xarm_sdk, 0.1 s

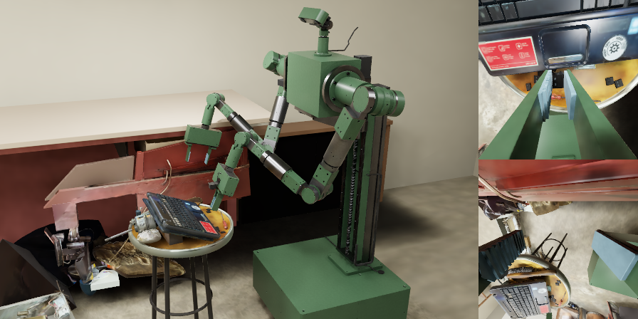R 394 -398 128, 28 1 -96, -96 -3 -28, 86. L 435 5 82, 38 -2 -93, -5 -100 0, 15. Camera 938 1681 909, -32 -88 -34, -94 34 0
right.set_servo_cartesian([393.7, -397.8, 127.7, -163.9, -0.1, -88.1])
right.set_gripper_position(850)
left.set_servo_cartesian([435.1, 5.4, 81.5, 179.9, -22.2, -2.7])
left.set_gripper_position(150)

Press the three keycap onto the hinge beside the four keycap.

right.set_servo_cartesian([393.6, -397.7, 127.6, -163.9, -0.1, -88.0])
left.set_servo_cartesian([479.6, 26.9, 105.4, 179.7, -29.1, -0.6])
left.set_gripper_position(0)
